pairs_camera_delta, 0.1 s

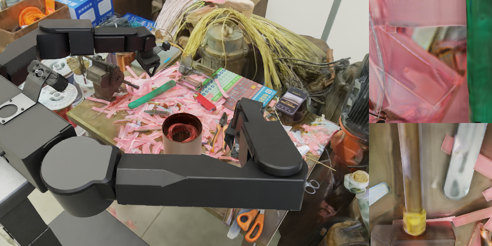R 175 82 998, 0 69 73, -92 -28 26, 58. L -147 -213 1331, -1 61 79, 56 66 -50, 46. Camera 930, 0 -68 -73

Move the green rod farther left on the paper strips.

R: position x=+0 y=+0 z=+0 rotation rx=+0.0 ry=-0.1 rz=+0.0 grip=+1 | L: position x=+7 y=+13 z=-11 rotation rx=-2.0 ry=-0.6 rz=-1.5 grip=+1
